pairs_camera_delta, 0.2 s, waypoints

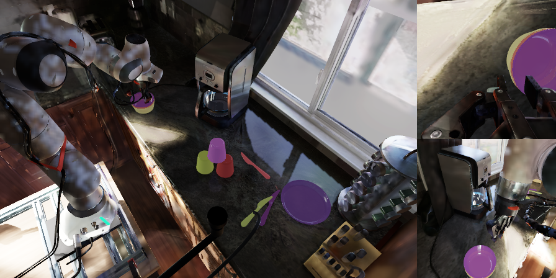R -300 -192 1204, -12 49 86, -47 -79 39, 29. Camera 915, 0 -65 -76

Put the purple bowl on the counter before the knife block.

position x=-3 y=-6 z=+8 rotation rx=-0.1 ry=+1.0 rz=+0.2 grip=-1
